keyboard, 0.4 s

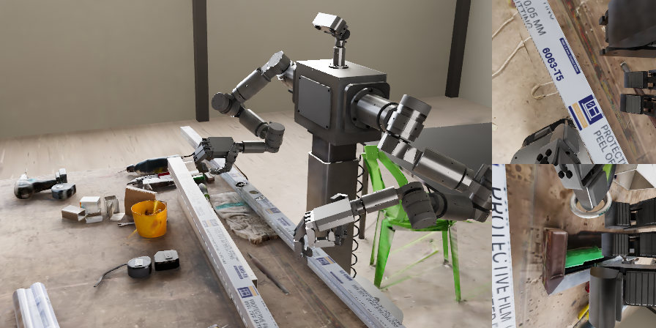R -153 795 2086, -33 94 0, 93 32 -15, 8, tips -62 -81 123, -60 -94 118, -35 -109 117, -6 -90 63. L 223 761 1400, 25 96 15, -88 29 -38, 71, tips -58 72 136, -71 150 129, -51 180 130, -11 105 32. Camera 861, 0 34 94, 100 0 0

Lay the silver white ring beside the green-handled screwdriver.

R> a6 f4 w1 e1 j1 L> z2
